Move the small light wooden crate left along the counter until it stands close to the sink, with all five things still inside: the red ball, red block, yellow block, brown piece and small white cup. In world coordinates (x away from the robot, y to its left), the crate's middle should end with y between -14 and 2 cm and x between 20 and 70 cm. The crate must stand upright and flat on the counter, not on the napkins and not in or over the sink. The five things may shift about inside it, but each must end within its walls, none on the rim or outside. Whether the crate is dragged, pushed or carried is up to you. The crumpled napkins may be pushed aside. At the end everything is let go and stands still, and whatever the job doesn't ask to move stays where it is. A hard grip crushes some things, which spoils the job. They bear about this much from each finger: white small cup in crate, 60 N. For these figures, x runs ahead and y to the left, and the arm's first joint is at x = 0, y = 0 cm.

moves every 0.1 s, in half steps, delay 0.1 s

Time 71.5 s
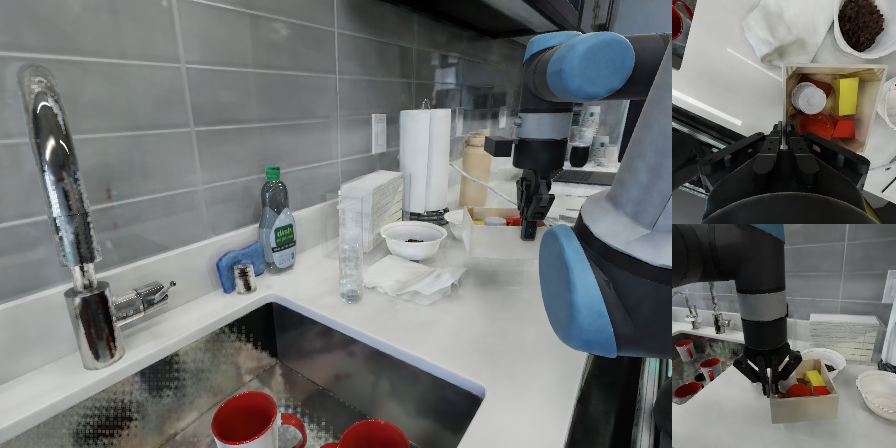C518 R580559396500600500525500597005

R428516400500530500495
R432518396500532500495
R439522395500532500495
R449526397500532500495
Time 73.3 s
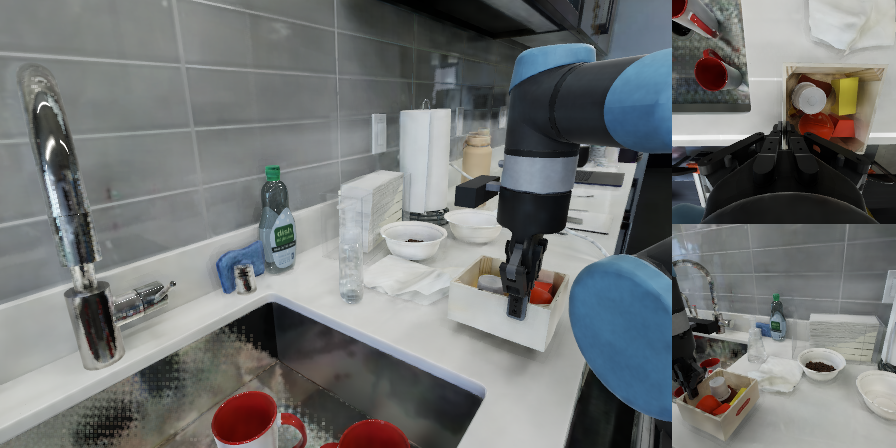C518 R559569355500600500565500576005

hold
R500512500
R500524500
R501522499
R501518499
R500516500
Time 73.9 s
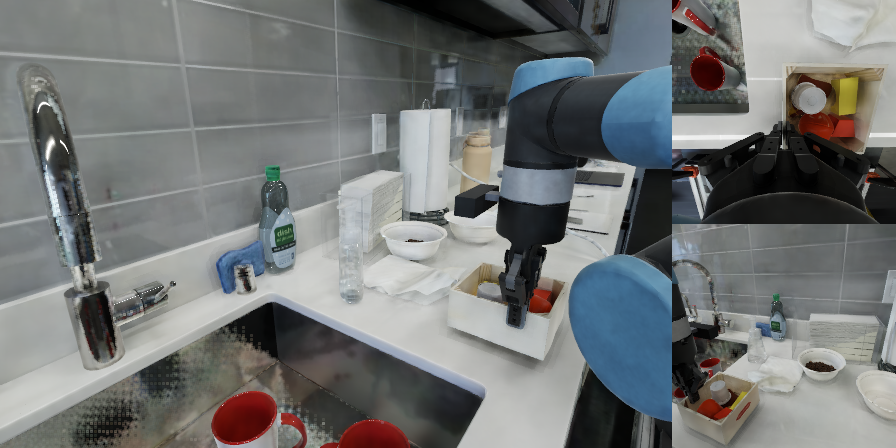C518 R559572355500600500565500576005

R500516500
R500510500
R500504500500500500521
R501502501500500500521
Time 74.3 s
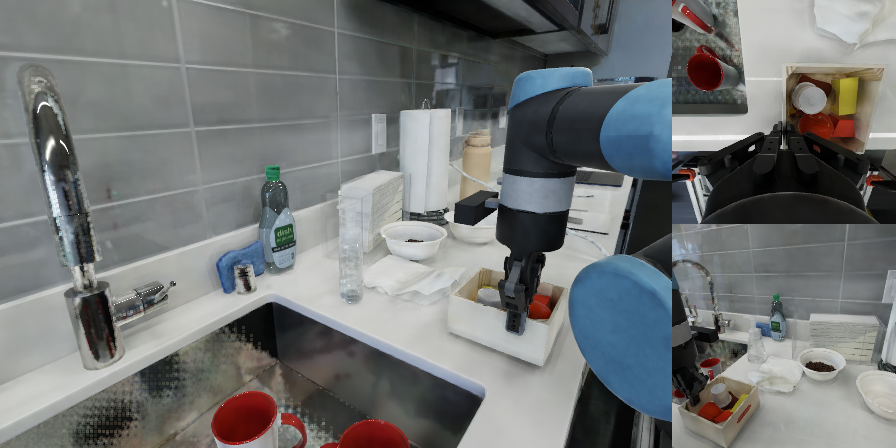C518 R559574355500600500565500576005

R501500501500500500521
R500500500500500500511
hold
hold
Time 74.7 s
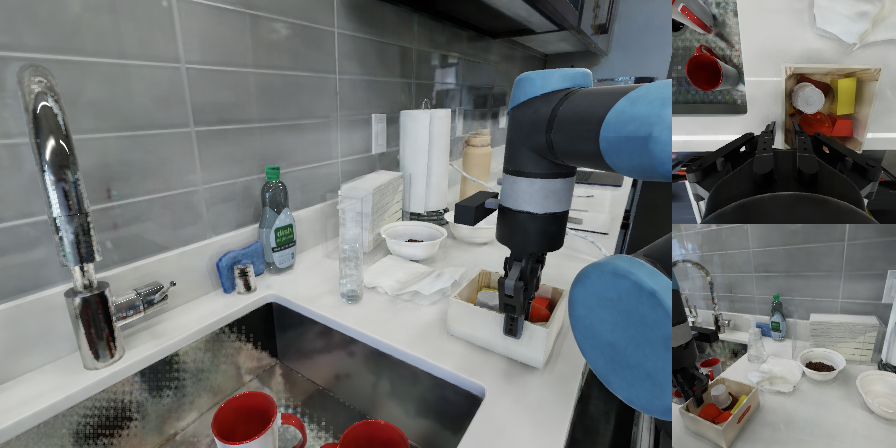C518 R559574355500600500565500576026

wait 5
R500480500
R500460500
R500424503
R500404503
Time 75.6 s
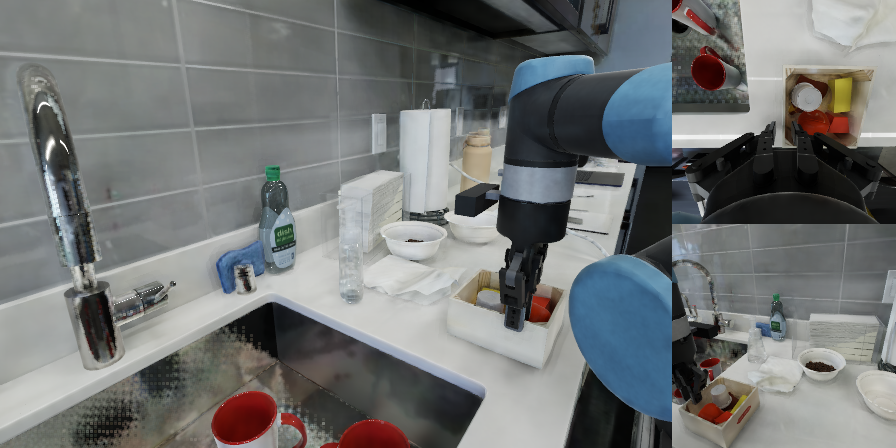C518 R559568355500600500565500576026

R500388503501500501540
R499386501501500501540
R500426503501500501540
R500466503501500499540
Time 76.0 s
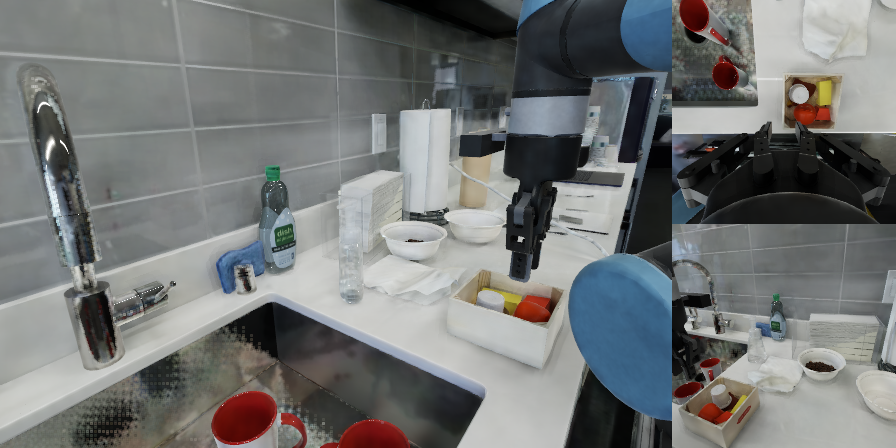C518 R559549355500600500565500576050

R500498500501500499535
R500498500500500500524
R499498501501500501512
hold
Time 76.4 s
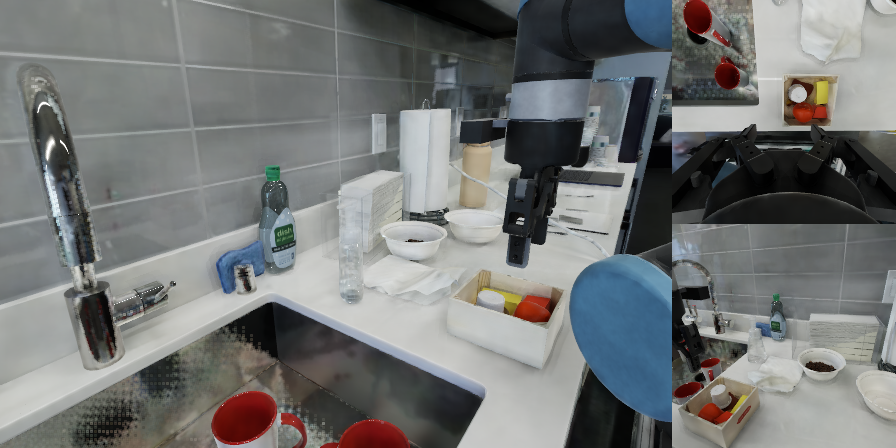C518 R559549355500600500565500576085

hold
hold
hold
hold
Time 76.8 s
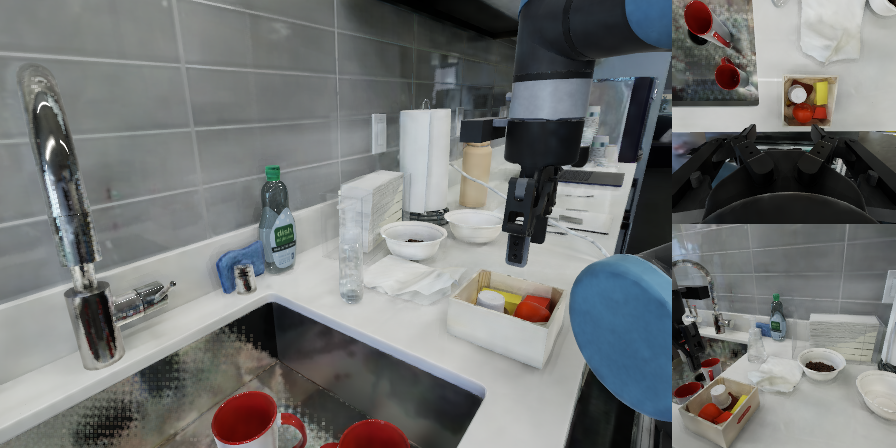C518 R559549355500600500565500576085

hold
hold
hold
hold
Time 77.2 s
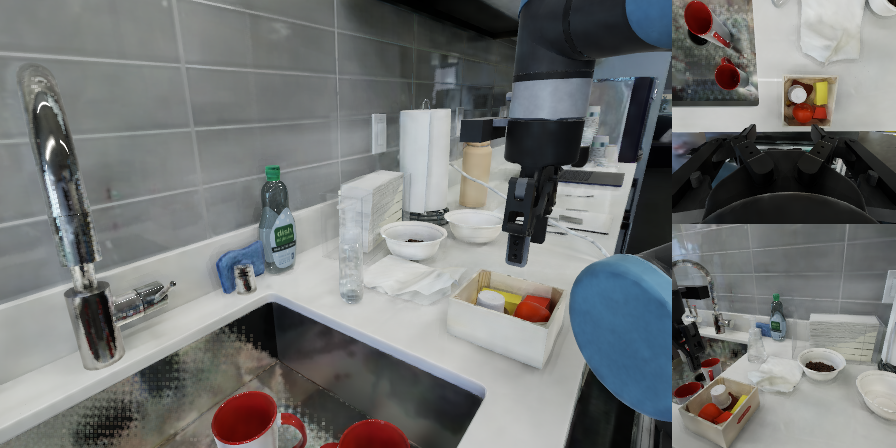C518 R559549355500600500565500576085

hold
hold
hold
hold
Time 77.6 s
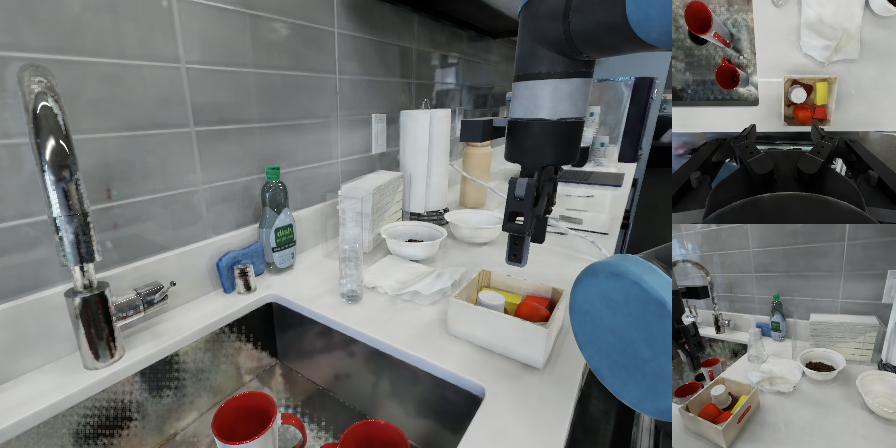C518 R559549355500600500565500576085

hold
hold
hold
hold
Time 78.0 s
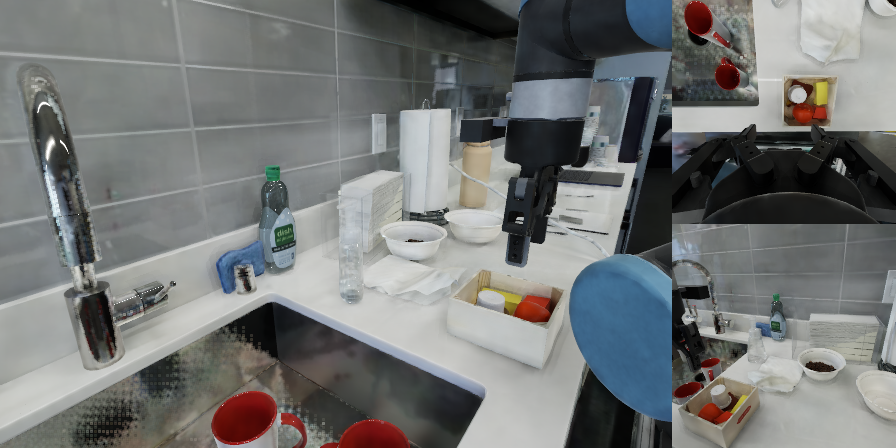C518 R559549355500600500565500576085

done
